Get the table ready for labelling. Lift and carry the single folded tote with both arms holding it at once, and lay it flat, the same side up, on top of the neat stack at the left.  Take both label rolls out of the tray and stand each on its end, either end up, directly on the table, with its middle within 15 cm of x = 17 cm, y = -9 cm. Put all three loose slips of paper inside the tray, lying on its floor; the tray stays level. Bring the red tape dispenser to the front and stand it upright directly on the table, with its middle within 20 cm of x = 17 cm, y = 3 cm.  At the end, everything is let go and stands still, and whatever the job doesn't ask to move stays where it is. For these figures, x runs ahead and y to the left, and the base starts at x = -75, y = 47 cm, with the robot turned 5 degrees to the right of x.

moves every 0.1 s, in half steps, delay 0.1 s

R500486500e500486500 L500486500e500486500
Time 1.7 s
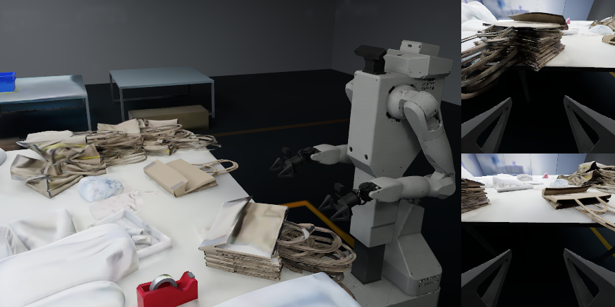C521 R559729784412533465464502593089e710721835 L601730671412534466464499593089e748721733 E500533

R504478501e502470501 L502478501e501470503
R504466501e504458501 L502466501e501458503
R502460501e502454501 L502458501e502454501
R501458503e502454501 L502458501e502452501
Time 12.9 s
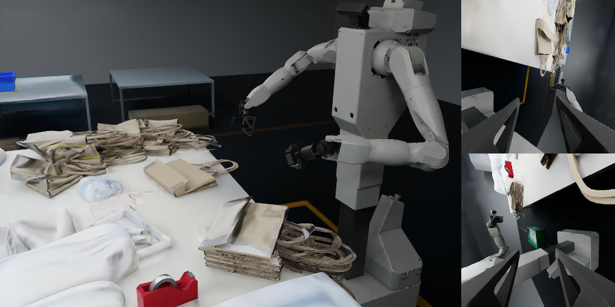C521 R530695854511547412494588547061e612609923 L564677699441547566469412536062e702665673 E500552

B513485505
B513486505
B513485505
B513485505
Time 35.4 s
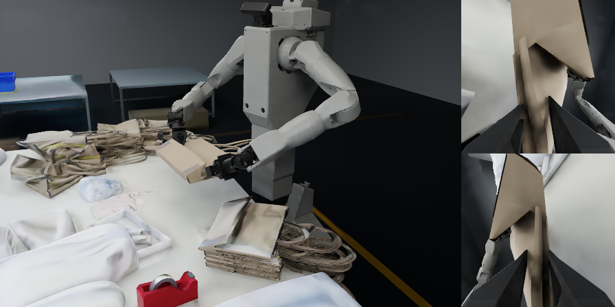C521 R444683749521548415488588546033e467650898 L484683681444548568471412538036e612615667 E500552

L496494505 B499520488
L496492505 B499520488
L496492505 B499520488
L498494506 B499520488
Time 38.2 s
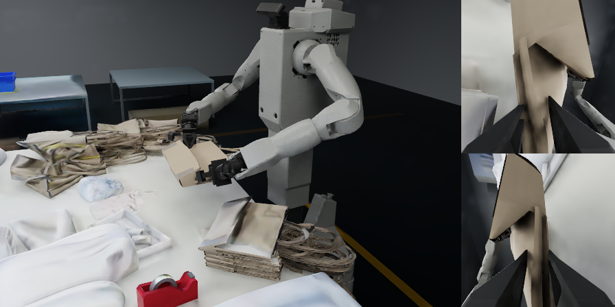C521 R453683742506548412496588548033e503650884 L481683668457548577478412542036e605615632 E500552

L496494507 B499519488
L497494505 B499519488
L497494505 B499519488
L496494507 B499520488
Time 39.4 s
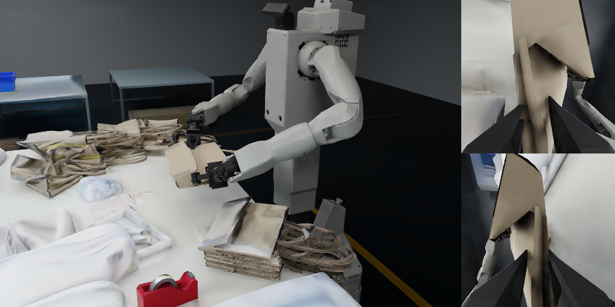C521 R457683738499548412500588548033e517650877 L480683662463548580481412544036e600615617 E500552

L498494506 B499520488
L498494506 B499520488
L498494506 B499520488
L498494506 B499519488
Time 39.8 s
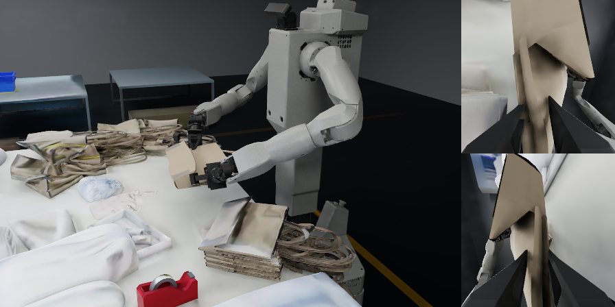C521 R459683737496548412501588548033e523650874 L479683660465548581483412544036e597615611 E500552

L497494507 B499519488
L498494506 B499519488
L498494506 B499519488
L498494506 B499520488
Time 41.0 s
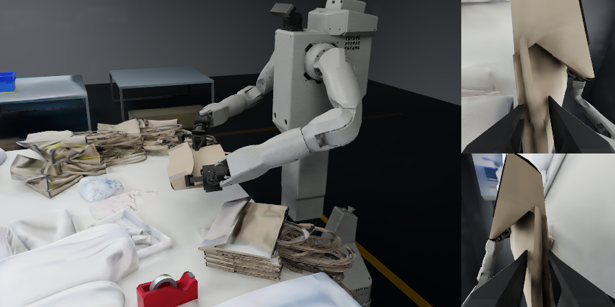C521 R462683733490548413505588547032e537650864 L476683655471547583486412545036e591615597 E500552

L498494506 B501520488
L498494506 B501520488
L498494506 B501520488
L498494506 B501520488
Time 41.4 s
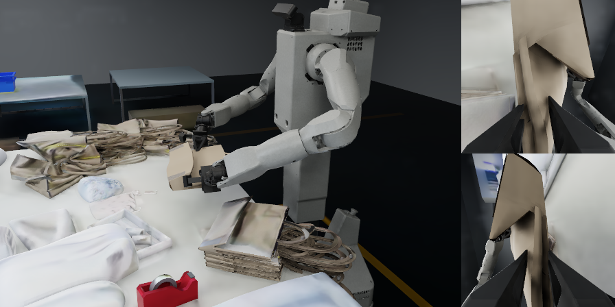C521 R463683732487548413506588547032e541650861 L476683654474547584487412546036e589615593 E500552

L498494506 B501520488
L498494506 B501520487
L498494508 B501520487
L498494506 B501519488
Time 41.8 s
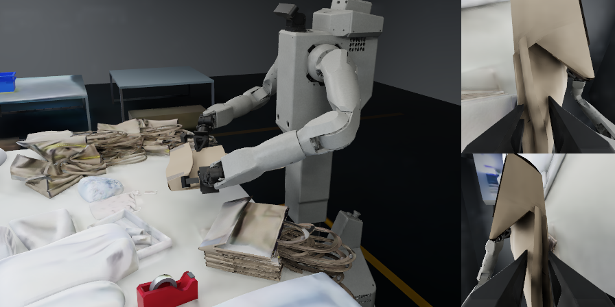C521 R464683730485548413508588547032e546650858 L475683652476547585488412546036e586615588 E500552

L499494506 B501519488
L501494506 B502519488
L499494506 B502519488
L499494506 B502520488
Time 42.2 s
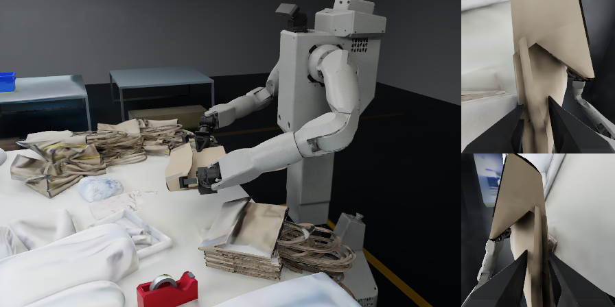C521 R465683729483548414509588547032e550650854 L473683650478547585490412546036e583615584 E500552

L498494508 B501520488
L499494506 B501520488
L499494506 B501520488
L499494506 B501520488
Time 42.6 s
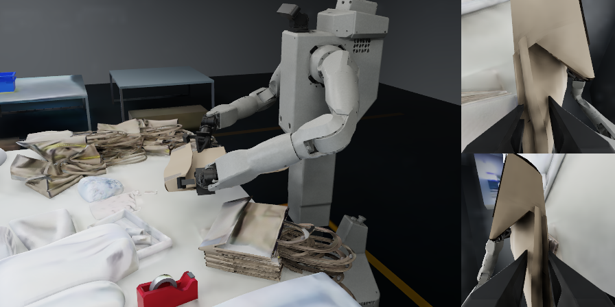C521 R466683728481548414510588547032e554650851 L472683649480547586491412547036e580615579 E500552

L500494508 B501520488
L499494506 B501520488
L499494506 B501520488
L499494508 B501519488
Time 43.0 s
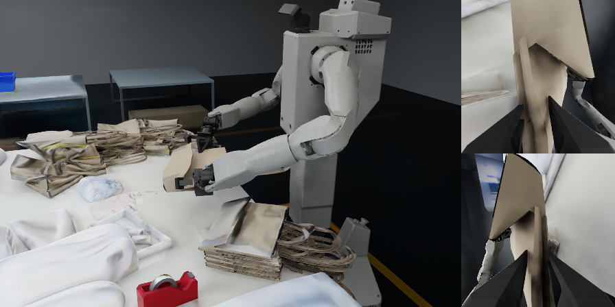C521 R467683726479548415511588546032e558650847 L471683647482547586492412547036e577615575 E500552

L499494506 B501519488
L499494506 B501519488
L499494506 B501520488
L499494506 B501520488
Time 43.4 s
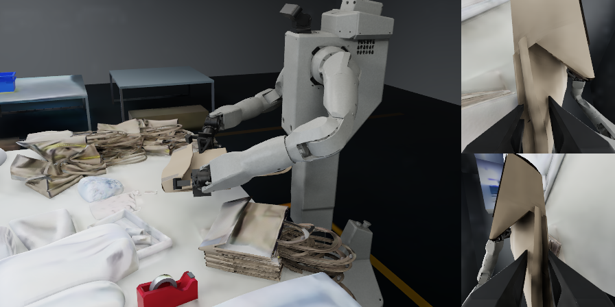C521 R468683725476548415512588546032e562650843 L470683646485547587493412547036e574615571 E500552

L499494508 B501520488
L499494508 B501520488
L499494506 B501520488
L501494506 B501520488
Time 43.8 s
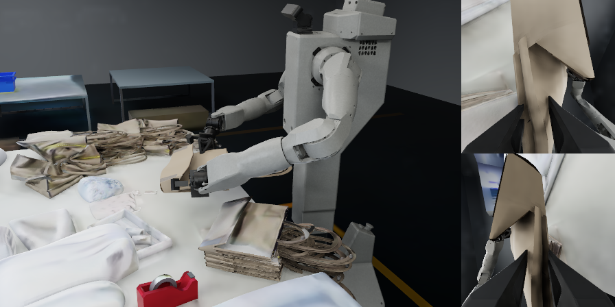C521 R468683723474548416513588546032e565650839 L469683644487547587494412547036e572615567 E500552

L499494508 B501520488
L499494506 B501520488
L499494508 B501520488
L499494506 B501520487
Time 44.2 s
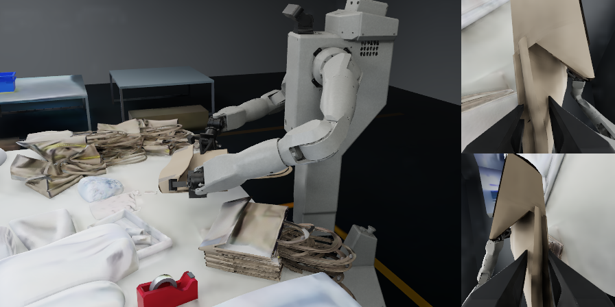C521 R469683721472548417515588545032e569650835 L468683642489547587496412547036e568615562 E500552

L499494506 B501519488
L499494506 B501519488
L499494508 B501519488
L499494508 B501520488
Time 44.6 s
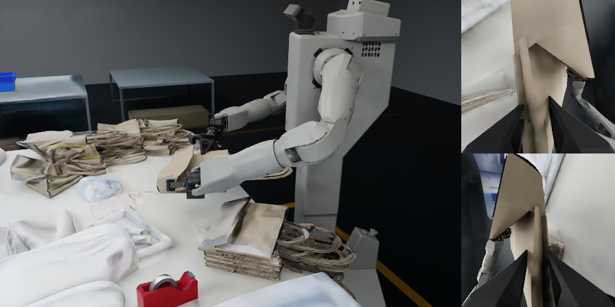C521 R470683720470548417516588545032e573650831 L466683641491547588497412547036e564615558 E500552

L500494506 B501520487
L500494506 B501520488
L500494506 B501520488
L500496508 B501520488
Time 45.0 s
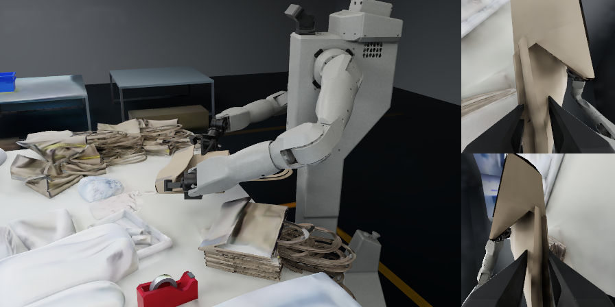C521 R471683718468548418517588544032e576650827 L465683640494547588498412547036e561615554 E500552

L500494506 B501520488
L500494506 B501520488
L500494506 B501520487
L500494506 B501520487
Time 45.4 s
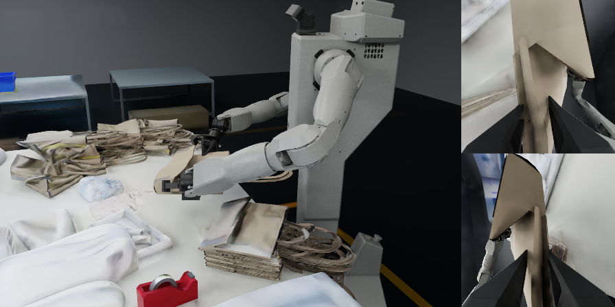C521 R471683717466548419518588544032e579650822 L463683638496547588499412547036e557615550 E500552

L500494508 B501520487
L500494508 B501520488
L500494506 B501520488
L500494506 B501520488
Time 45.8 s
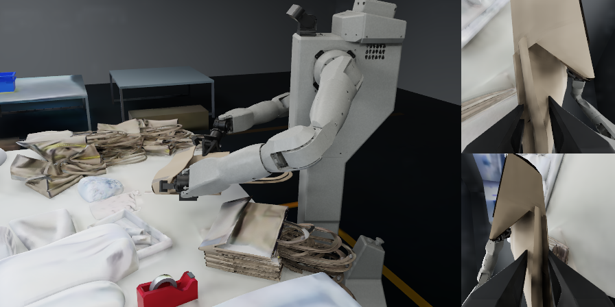C521 R472683715464548420519588543032e583650818 L462683637498547588500412547036e553615547 E500552

L500496506 B501520488
L502496508 B501520488
L500494508 B501520488
L500494506 B501520488
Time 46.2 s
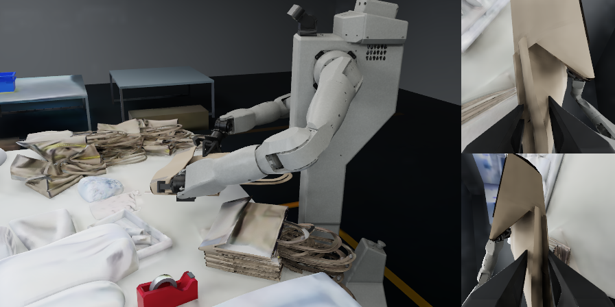C521 R472683714462548421520588543032e586650813 L460683635500547588502412547036e550615543 E500552

L500494508 B501519488
L500494506 B501519488
L500494508 B501519488
L500494506 B501520488
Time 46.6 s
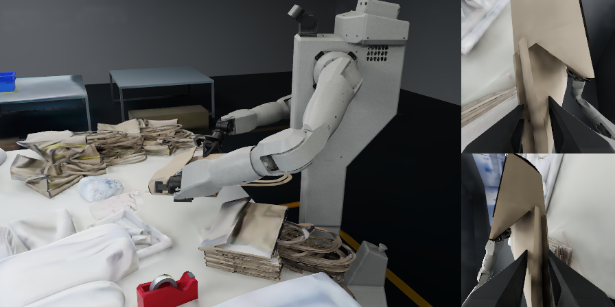C521 R473683712459548422522588542032e589650809 L459683634503547588503412547036e546615540 E500552

L500494506 B501520488
L500494506 B501520488
L500494506 B501520488
L500494506 B501520488
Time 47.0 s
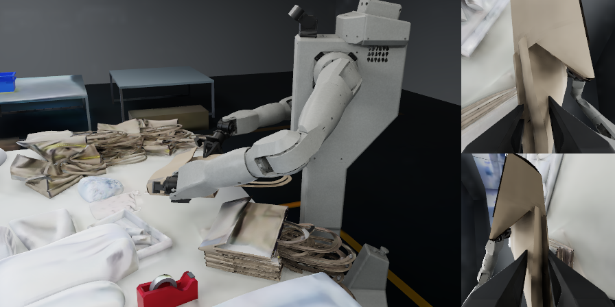C521 R473683711458548423522588542032e591650805 L457683633505547588504412547036e542615537 E500552

L501494506 B500520488
L501494508 B500515492
L501494508 B500510495
L501494506 B500505498
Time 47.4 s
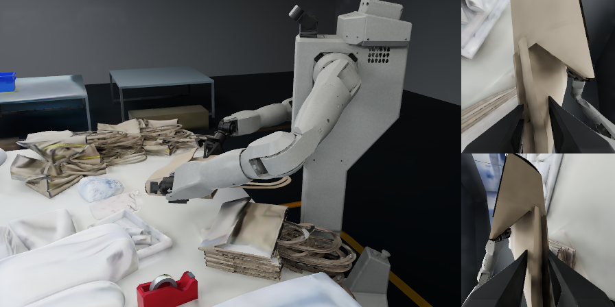C521 R473683709456548424524588541032e594650800 L456683632507547588505412547036e539615533 E500552

L501494506
L501494506
L501494508
R507498493 L506494499
R513498487 L511496493
R529502473 L525498475
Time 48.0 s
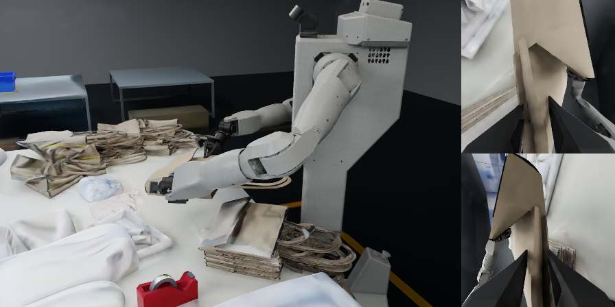C521 R474682708456547424523588541032e596651799 L456683631507547588506412547036e539614532 E500552

R542504459e535526472 L538500460e525466471
R558508443e550536460 L556506444e538458462
R573514428498502498490 L563506433
R580510419 L564504427496502500490
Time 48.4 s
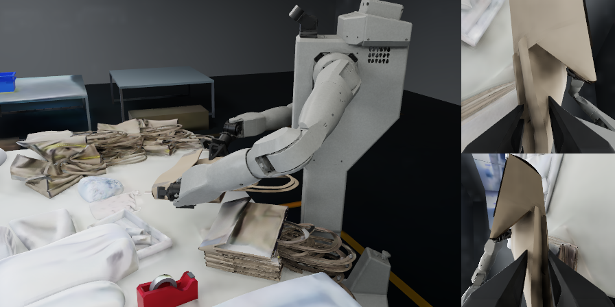C521 R483684699455547424523588542032e601655795 L466685622508547588505412546036e545609526 E500552

R582510423 L569506428
R581510427502500498490e558526457 L569506430
R582512425e561530451 L571508430500502500490
R582512421 L573510428
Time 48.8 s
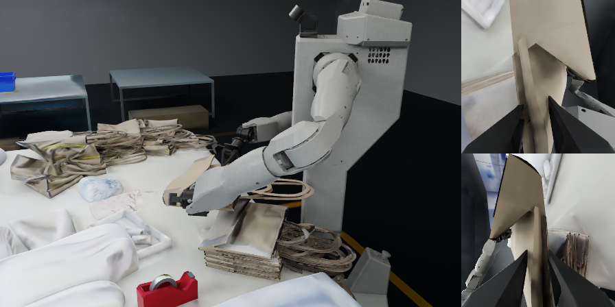C521 R496684685454547425523588542032e611660789 L479685608509546588506411546036e556602520 E500552

R584514422500502498490 L573510428
R585512426 L573506432
R581510427 L569504432
R579512427 L567506432500500502490
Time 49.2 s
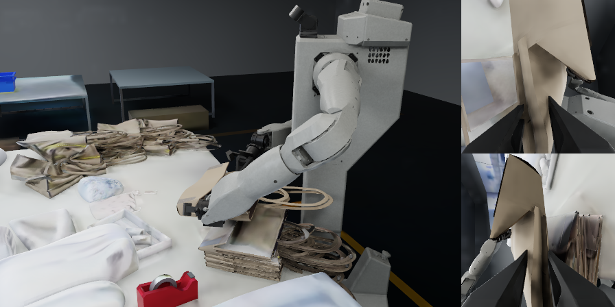C521 R512687671453547426524588541032e621664781 L493688594510547588506412547036e566596515 E500552

R577512429 L565508435
R566516442e548508459 L554512446
R555518452500500498490e544506461 L546514457498502502490
R537524468 L527522473
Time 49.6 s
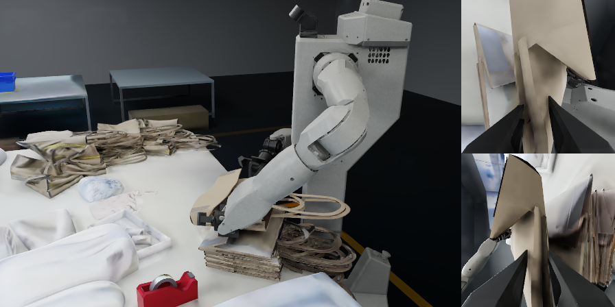C521 R522689661453547426524588541032e627666776 L503690584510547588506412546036e573591513 E500552

R526532477 L518528484
R511536491 L506534497
R506538497 L498536502
R506538499 L498536504
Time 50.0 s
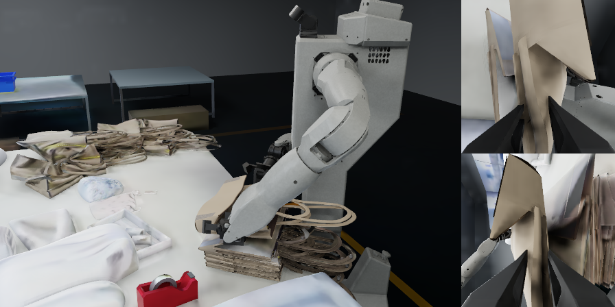C521 R526695657452547426525588540032e631666772 L506695580511547587506412547036e573592513 E500552

R508538499 L500536504
R508528497 L500526502
R508520497 L500518502
R506510497 L498508502500500502528
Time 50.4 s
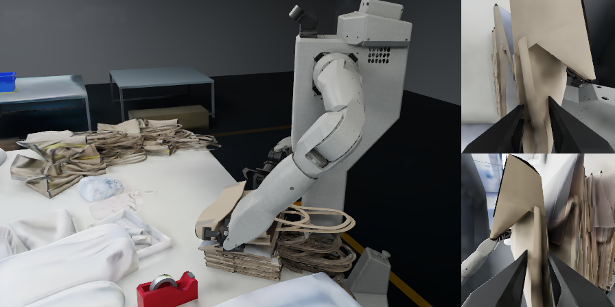C521 R526701657452547426525588540032e631667772 L506701581511547587506412547036e571595514 E500552

R508508497 L500504502500500502528
R508504497 L500502502500500502525
R504506504 L495504489496500502506
R501508508 L492504479
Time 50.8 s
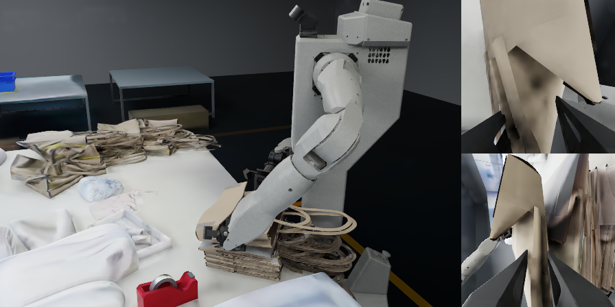C521 R527701656453546425525589539032e631667771 L507701584513545588507411544062e570596514 E500552

R501508508 L491504477494498503500
R501508508 L494502483
R501508508 L497500488
R501504506 L499498494
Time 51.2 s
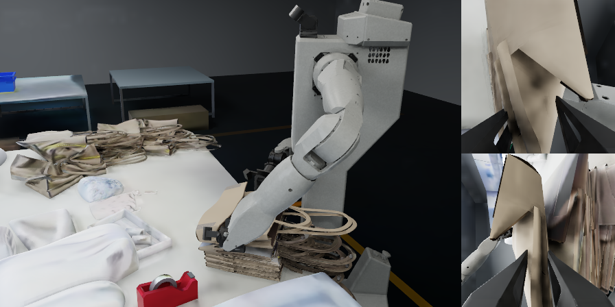C521 R527701656453546425525589539032e631667771 L507702583512546588507411545062e570596514 E500552

R500502504 L500498496
hold
L500498498
L500496498
hold
L500496498
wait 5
L497496494
L495496487
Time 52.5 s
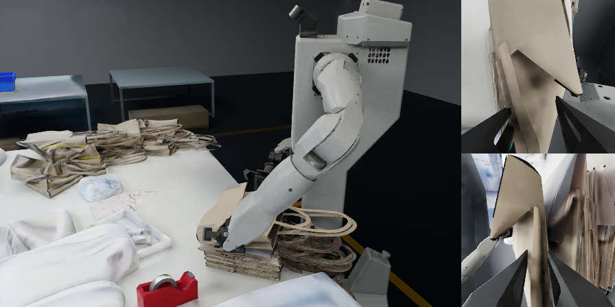C521 R527701656453547425525588540032e631667771 L507702582512547588507412546062e570596514 E500552

L491496469
R500496500 L487496457
R500496500500500500531 L484498447
R500494498500500500531 L482498446
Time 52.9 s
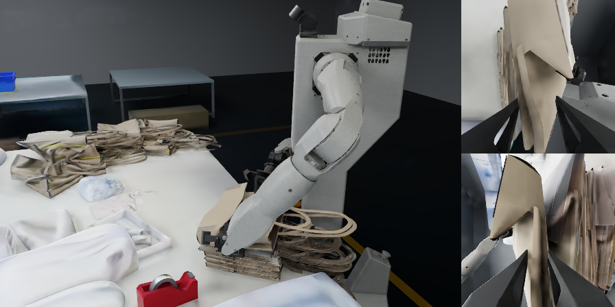C521 R527702656453547425525588540034e631667771 L505702574512546588507411546062e570596514 E500552

R500494498500500500528 L458488464490492501505
R500496500500500500508 L434478481482486504505
R501496508 L401456515473478507509
R503494514 L380444527465472510507
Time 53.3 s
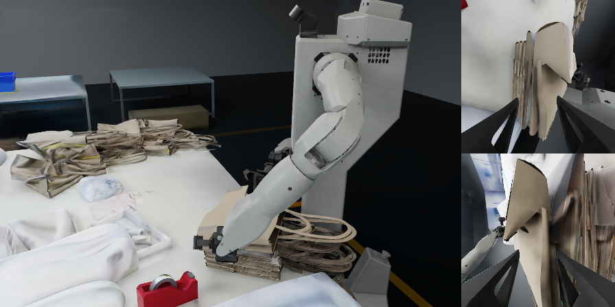C521 R527702657453548425525588541061e631666773 L494701568503558581504418558068e570595514 E500552

R509496531 L371434536461468510511
R513494547 L365432539457466509508
R520500558 L363438533453464509511
R525504560 L357440534449462510507
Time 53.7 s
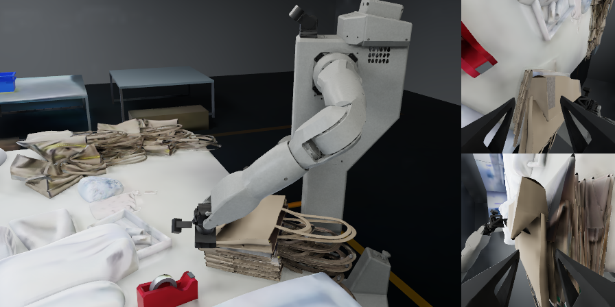C521 R527701663452546425524589540061e632663777 L476694572488573567496432573079e569592514 E500552

R511500561509488507500 L361458519445458510508e455524515
R499496563516478516500 L369474512443456510505e446536522
R477494569527468529500e459460565 L391508496443454510506e446546524
R456486575532462539500e441460565 L421546474442454506500e447552528
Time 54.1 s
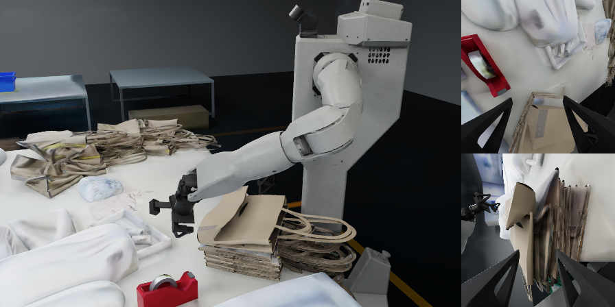C521 R530702674458549423513587548061e631655788 L454686571468586540484454587088e564594515 E500552

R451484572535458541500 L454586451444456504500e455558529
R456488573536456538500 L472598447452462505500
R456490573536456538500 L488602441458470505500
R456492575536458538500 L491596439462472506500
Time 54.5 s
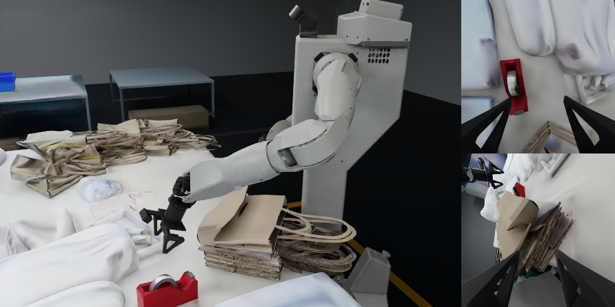C521 R522698688468556424468569565061e618646802 L444703558458590492457488589089e555605521 E500552

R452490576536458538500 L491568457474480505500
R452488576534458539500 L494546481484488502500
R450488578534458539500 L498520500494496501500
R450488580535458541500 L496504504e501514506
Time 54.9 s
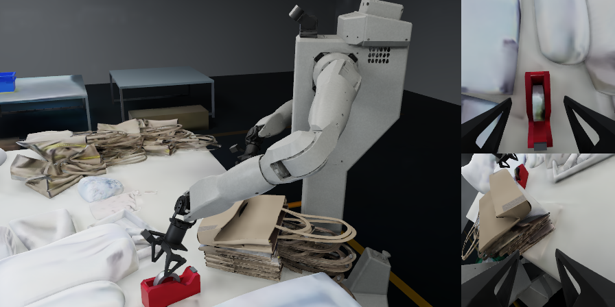C521 R515697699473564428437545563061e608638810 L444714550458587475447499585089e552612524 E500552

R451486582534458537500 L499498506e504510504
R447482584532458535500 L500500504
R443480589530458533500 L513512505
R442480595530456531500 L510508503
